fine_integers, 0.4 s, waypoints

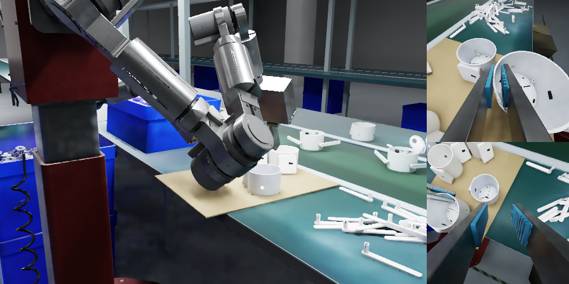R 379 -259 164, 44 24 -87, 42 -91 -4, 32. L 372 -118 94, 23 -77 -59, -95 -31 3, 9. Camera -183 -924 389, 51 82 -25, 85 -53 0
37890,-25869,16431,-28393,-6061,-7473,3211,37179,-11826,9383,19482,-13922,9592,932

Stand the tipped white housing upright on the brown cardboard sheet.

37887,-25849,16434,-28390,-6053,-7471,3156,36855,-12373,8734,19374,-13377,9699,0
